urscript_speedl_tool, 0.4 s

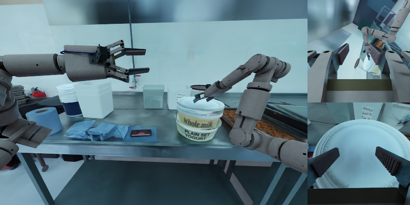R 287 208 615, -16 65 74, 98 0 21, 81. L -30 -14 334, 95 -4 30, 17 88 -43, 50. Base. Head 0 19. Camera 452, 0 33 94, 100 1 0

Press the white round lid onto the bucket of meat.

speedl(in_tool([-0.028, 0.018, 0.008, -0.02, 0.03, 0.05]), a=5) # right
rq_move(0) # right
speedl(in_tool([0.000, 0.000, 0.000, 0.00, 0.00, 0.00]), a=5) # left
rq_move(98) # left
set_base([0.000, 0.000, 0.000])
set_head([0.00, 0.00])
